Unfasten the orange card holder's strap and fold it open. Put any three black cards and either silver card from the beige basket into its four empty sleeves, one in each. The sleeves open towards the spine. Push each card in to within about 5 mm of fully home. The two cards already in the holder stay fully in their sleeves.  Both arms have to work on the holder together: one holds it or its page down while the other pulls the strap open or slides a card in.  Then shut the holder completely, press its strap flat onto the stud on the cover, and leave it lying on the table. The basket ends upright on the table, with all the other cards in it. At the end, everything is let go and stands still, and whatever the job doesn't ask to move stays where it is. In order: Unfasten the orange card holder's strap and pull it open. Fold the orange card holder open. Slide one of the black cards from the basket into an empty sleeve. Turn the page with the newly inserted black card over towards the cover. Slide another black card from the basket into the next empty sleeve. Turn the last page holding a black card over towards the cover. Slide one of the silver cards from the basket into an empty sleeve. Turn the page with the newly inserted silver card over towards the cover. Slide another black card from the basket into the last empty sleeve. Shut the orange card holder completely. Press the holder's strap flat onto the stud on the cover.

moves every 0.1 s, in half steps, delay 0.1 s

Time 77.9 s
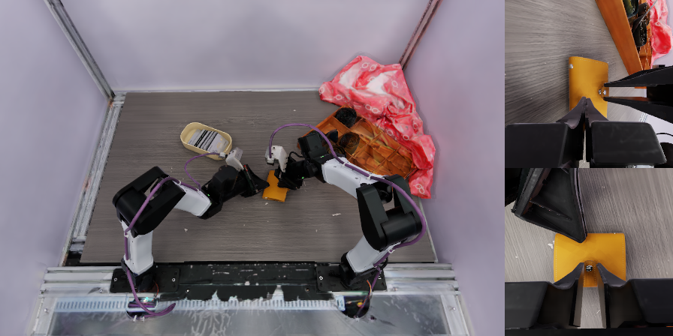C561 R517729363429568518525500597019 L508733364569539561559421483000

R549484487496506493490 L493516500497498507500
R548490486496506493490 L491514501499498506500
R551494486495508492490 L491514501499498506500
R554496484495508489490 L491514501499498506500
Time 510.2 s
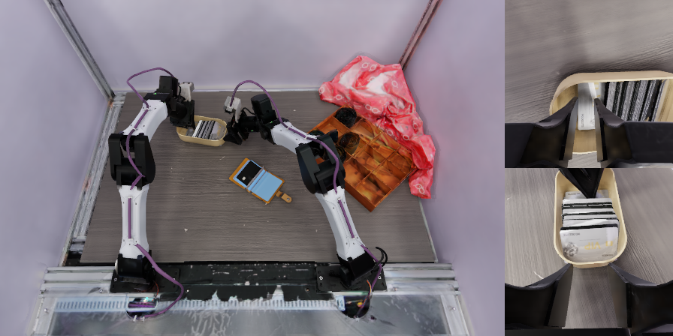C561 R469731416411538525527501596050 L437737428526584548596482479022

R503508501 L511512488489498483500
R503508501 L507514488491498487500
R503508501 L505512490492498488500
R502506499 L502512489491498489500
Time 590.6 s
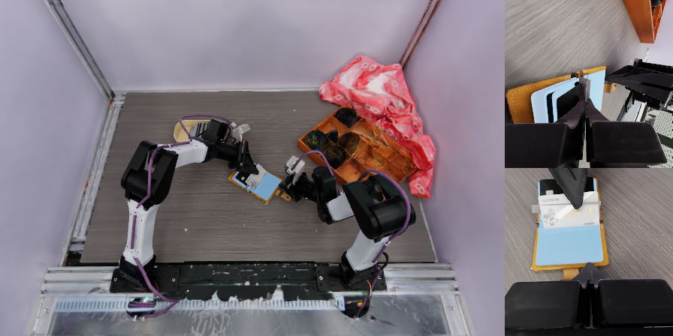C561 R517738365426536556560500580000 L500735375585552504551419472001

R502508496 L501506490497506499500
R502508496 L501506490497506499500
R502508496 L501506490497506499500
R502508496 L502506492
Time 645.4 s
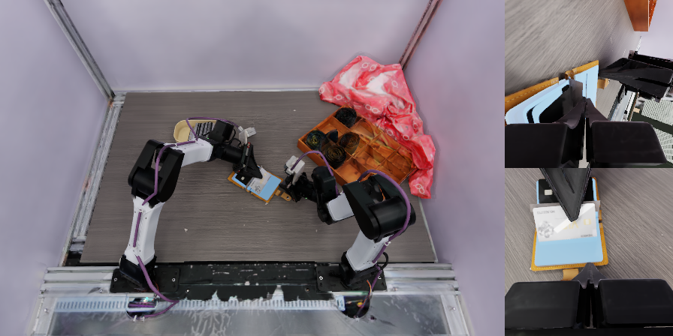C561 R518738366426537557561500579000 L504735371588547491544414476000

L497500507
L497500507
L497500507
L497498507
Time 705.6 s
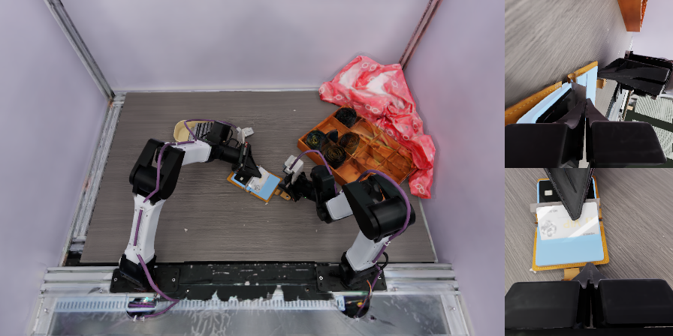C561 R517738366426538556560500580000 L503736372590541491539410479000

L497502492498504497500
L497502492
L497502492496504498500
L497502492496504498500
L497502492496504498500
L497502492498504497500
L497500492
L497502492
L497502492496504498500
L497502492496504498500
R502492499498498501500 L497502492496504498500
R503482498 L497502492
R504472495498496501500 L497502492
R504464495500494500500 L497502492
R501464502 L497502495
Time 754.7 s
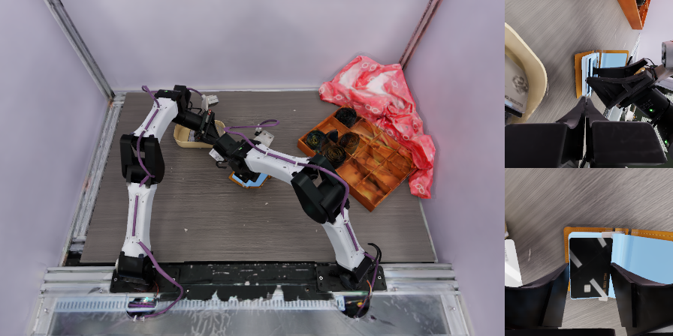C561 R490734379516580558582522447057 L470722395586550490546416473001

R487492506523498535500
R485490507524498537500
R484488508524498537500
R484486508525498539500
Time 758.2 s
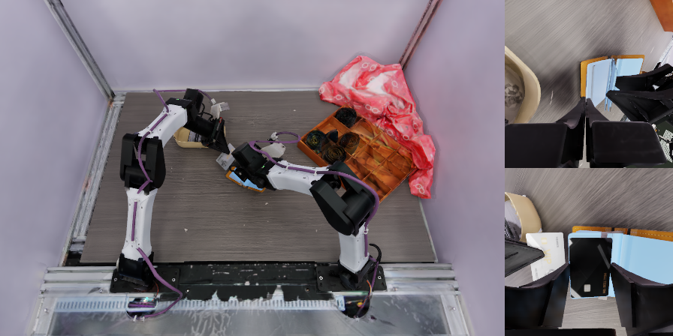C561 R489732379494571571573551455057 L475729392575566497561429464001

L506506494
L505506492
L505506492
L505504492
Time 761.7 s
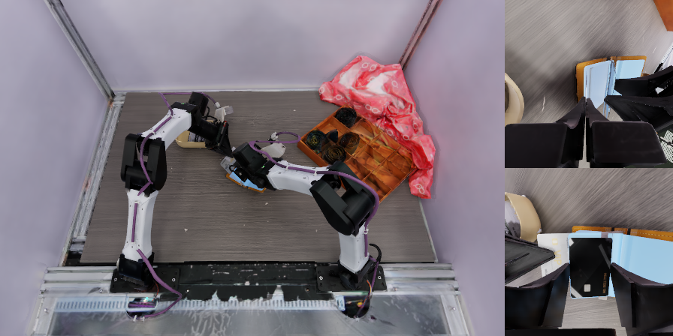C561 R489732379494571571573551455057 L478731390575567497561430464000

L511502491
L512502490
L513504487
R496498500 L515504486
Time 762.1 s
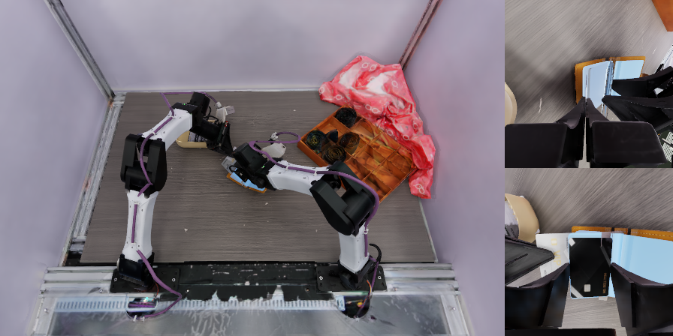C561 R490732379496571570574550454057 L479730390574567499562431463001

R494498502 L513504487
R495498503 L512502490
R494496502 L509502492
R494496502 L509502492
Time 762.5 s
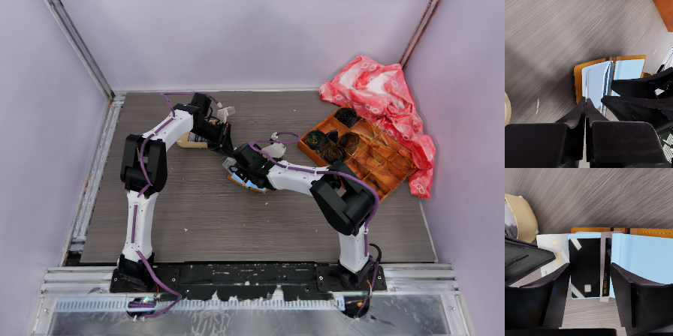C561 R490732379496571570574550454056 L480731389574567499562431463001

R494498502 L509502492
R494496502 L508502490
R494496502 L507502493
R494498502 L506502491
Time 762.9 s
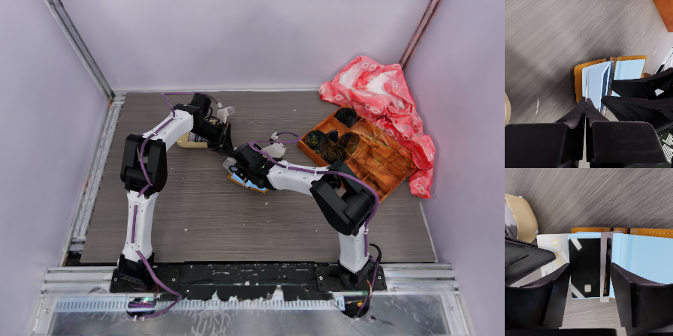C561 R490732379496571570574550454056 L480731389574567499562431463000

R494498502 L507500493
R494498502 L506500491
R494498502 L506500494
R494498502 L506500494
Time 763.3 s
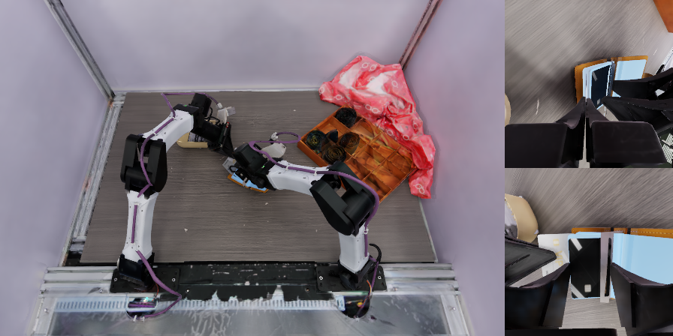C561 R490732379496571570574550454056 L480731389574567499562431463000

R494498502 L506500494
R494498502 L506500494
R494498502 L506500494
R494498502 L506498494
R494498502 L506498494
R494498502 L506498494
R497498502 L504498495
R497496502 L504498495
R497496502 L504500495
R497496502 L504500495
R497496502 L504500495
R498496504 L504498495
R497496502 L504498495
R497496502 L502500496
R497496502 L503500498
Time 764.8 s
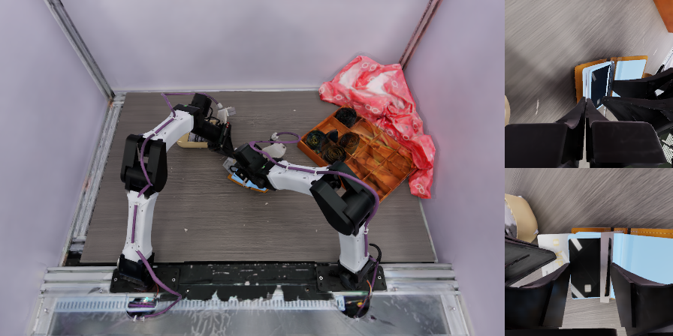C561 R490733379496571570574550454056 L480731389574567499562431463000

R498496504 L503500498
R498496504 L503498498
R498496504 L503498498
R497496502
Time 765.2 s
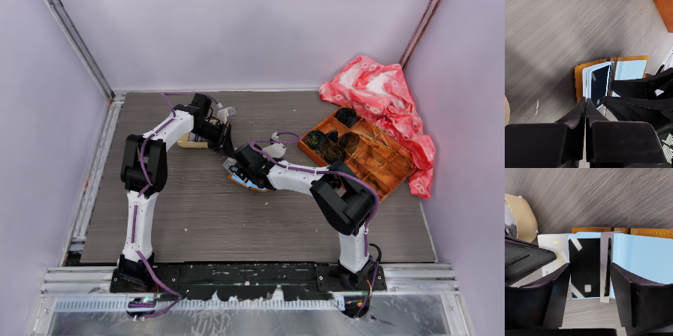C561 R490733379496571570574550454056 L480731389574567499562431463000

R497496502
R497496502
R498496504
R498496504
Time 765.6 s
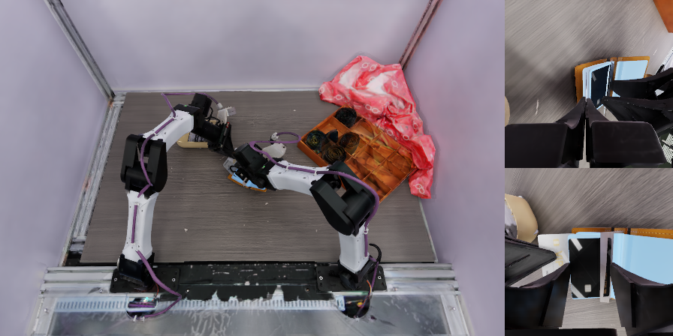C561 R490733379496571570574550454056 L480731389574567499562431463000

R497496502
R497496502
R498496501
R499498503
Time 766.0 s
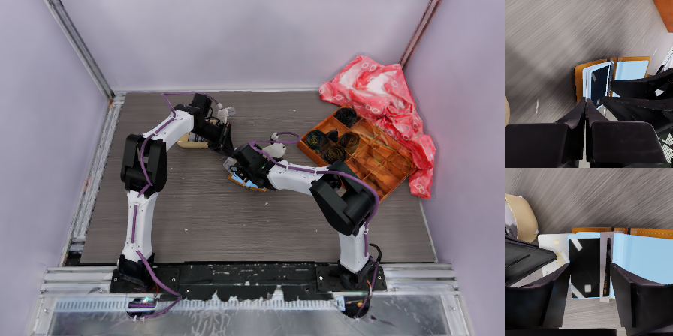C561 R490733379496571570574550454056 L480731389574567499562431463000

R499498503
R499496503
R498498501
R497498502
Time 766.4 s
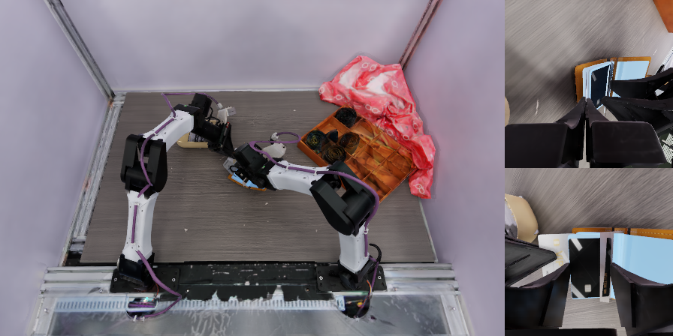C561 R490733379496571570574550454056 L480731389574567499562431463000

R497498502
R498496501
R498498501
hold
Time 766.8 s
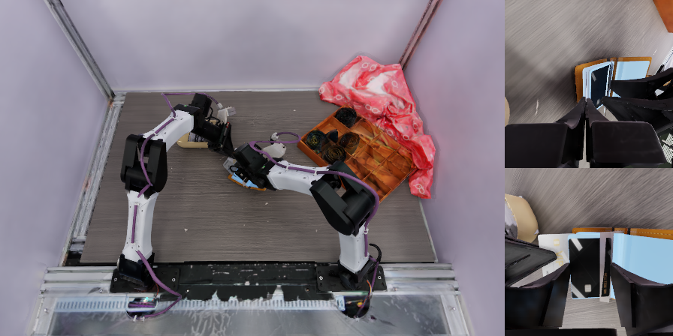C561 R490733379496571570574550454056 L480731389574567499562431463000

hold
L491498504
L480496510
L470486517
L461482521
R497502499496500493500 L451482524494498494500
R498506497490500485500 L442496528490496495500
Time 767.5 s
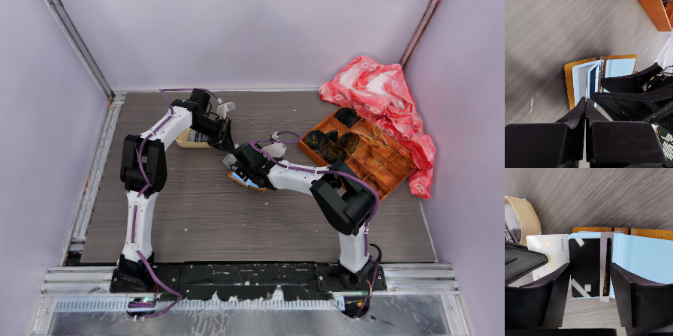C561 R489731381494569572572553455056 L481723390578563497557428461000

R503512493487500480500 L441514526490494499500
R508526487481500474500 L441518524489496498500
R514540481479500471500 L445526522489496498500
R518548476478498466500 L448528519487498499500
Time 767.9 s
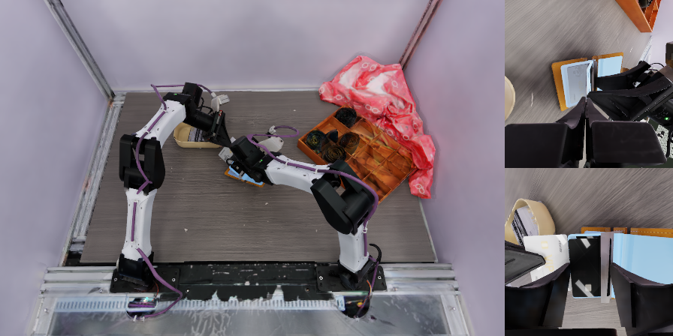C561 R486727384494570572572553454056 L478719393583556495551421465000

R522552471479498468500 L450530515488496500500
R525554469480498470500 L451526513489496502500
R529554467481498471500 L453522512492496503500
R530556469483500473500 L454522513494496506500
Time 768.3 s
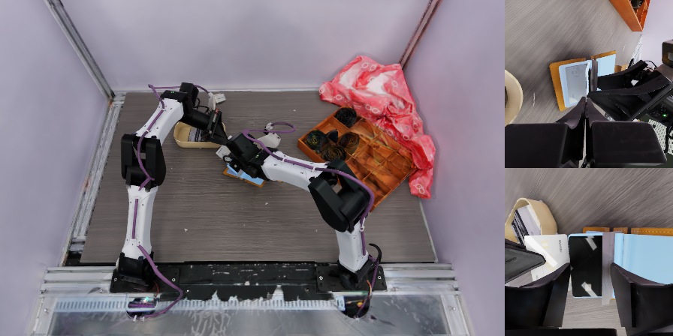C561 R485726384495571571572551454056 L476718394586551492546417469000

R530558469481500471522 L455526512495496508500
R531558468481498471522 L457528511497496509500
R531558468481498471516 L459526510498494511500
R539560465480498470500 L458522513500494512500
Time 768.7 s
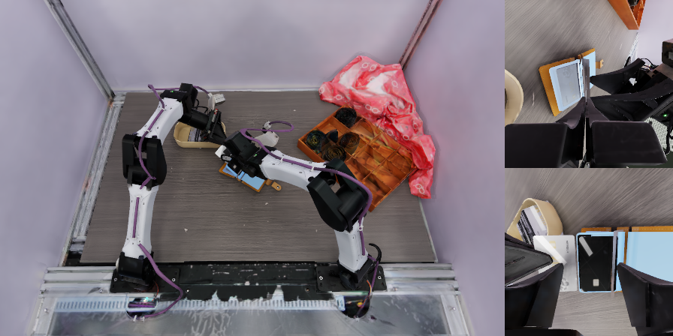C561 R483725385494570572572553454077 L476719393587549489544415471000

R542558466480500470500 L459520517502494511500
R540558467480500470500 L460520516502494511500
R545558466479500471500 L468520513502494511500
R551560465478500469500 L477520512504496509500
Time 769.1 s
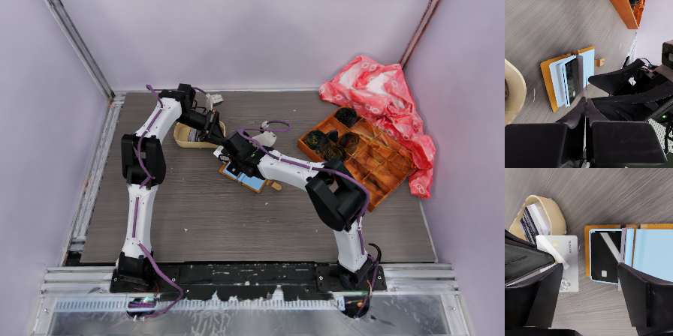C561 R481724385493569572572553455077 L474719394586549490545415473000

R555562464478502469500 L483522511505498511500
R555560464479502468500 L485520510504498509500
R555560464479502468500 L487520509504498509500
R555556464480502470500 L488518508504498509500
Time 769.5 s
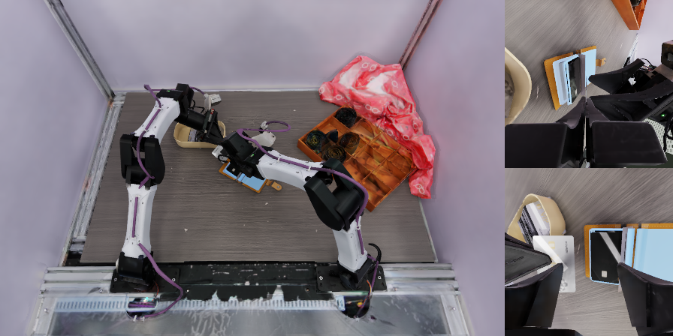C561 R482726385495570571573552455077 L472719394586550491547416473000

R550546467483500473500 L493514507504500507500
R544536469485500477500 L498510504
R538530473487500480500 L499506503
R531526478489500486500 L501504502
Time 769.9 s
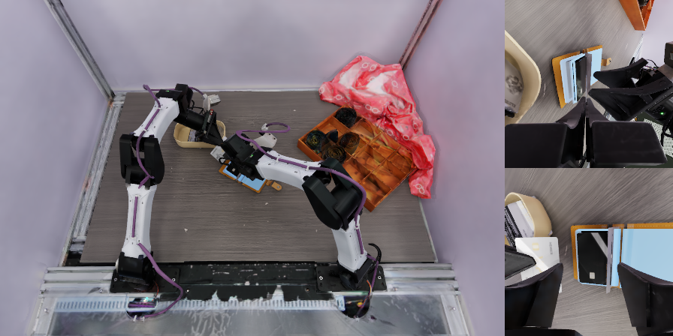C561 R485729383500573568576544452077 L471721395584553491549418472001

R522518483491500489500
R514512489494500494500
R505502497
hold
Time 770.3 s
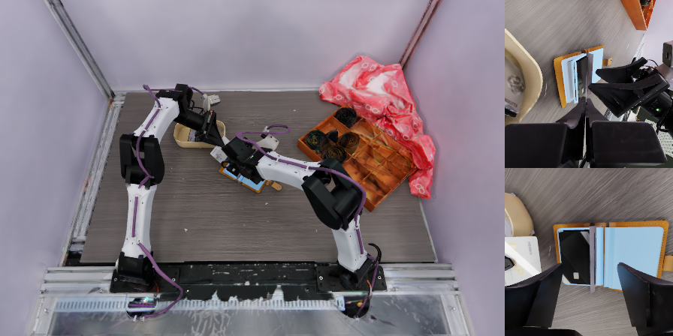C561 R488732380504576565578538451077 L471721395584553492549418472001

R498496504
R497496502
R495496503
R497496502
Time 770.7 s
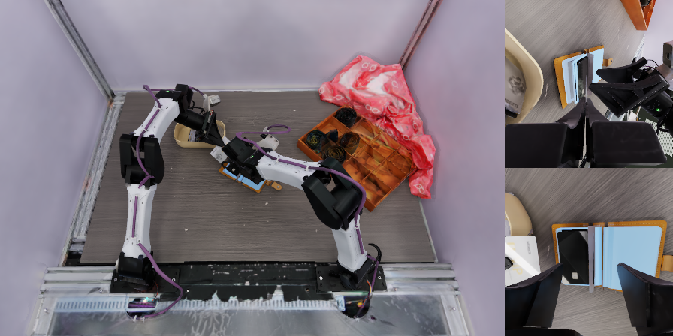C561 R488732380504576565578538450077 L471721395584553492549418472000

R497496502
R497496502
R497496502
R497496502
R497496502 L485498503502500503500
R497496502 L468496506505500508500
R486492511496500493500 L461494513510500515500
R477488520489500483500 L454490521514498522500
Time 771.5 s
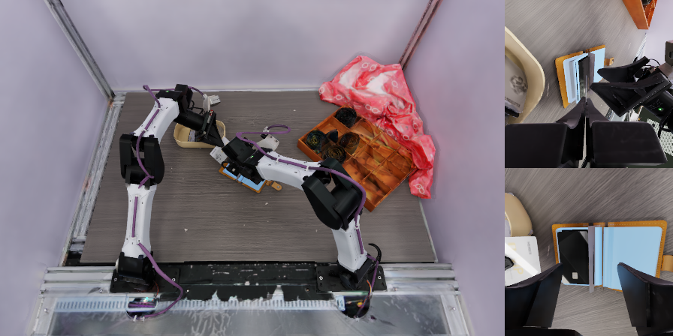C561 R488732380504576565578538450077 L469722395583555492551419469000

R470490527488500477500 L459488522514498522500
R478500524485500474500 L468494513509500521500
R497516507483500470500 L476494506506500517500
R507518496485500474500 L481496503503500512500
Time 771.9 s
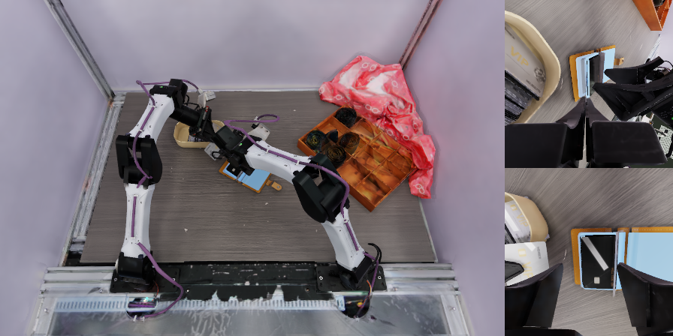C561 R482730387509578562580531449077 L465720399579562497557426463001

R511518491489500479500 L484500498499500510500
R510518489492498484500 L487498499497498507500
R506516494494498487500 L488496500
R502512496496498491500 L491496501
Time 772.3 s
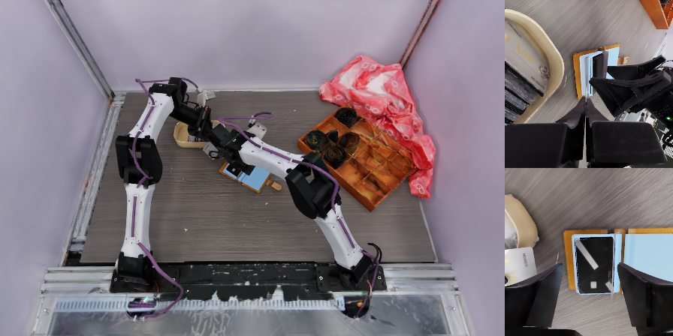C561 R483733386514581558582523447077 L464721399577564497558428463001

R501512497499498491500 L491496501
R501510497500500493500 L491498501
R499508498500500493500 L494500499
R499510498
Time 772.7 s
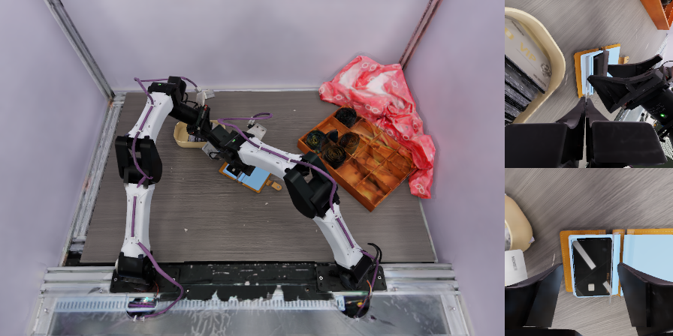C561 R483734386515581557582522447077 L463720399576565497560429464001

R499508498
R497504499
hold
hold
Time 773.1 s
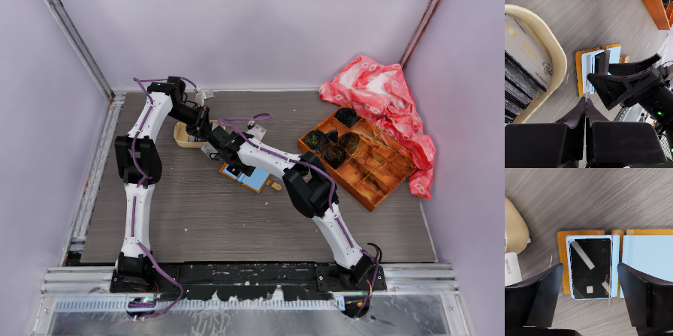C561 R483735386516581557582521447077 L463720399576565497560429464001

hold
hold
hold
hold
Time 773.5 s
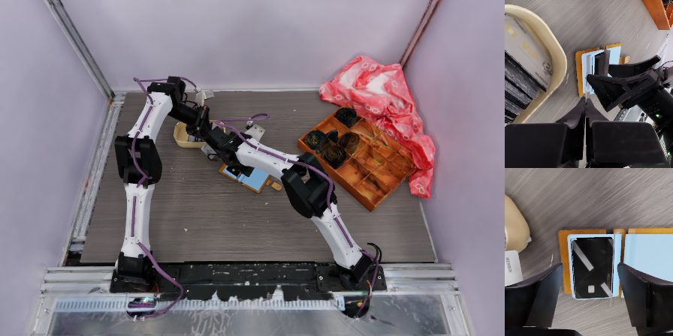C561 R483735386517580557583519448077 L463720399576565497560429464001

hold
hold
hold
hold
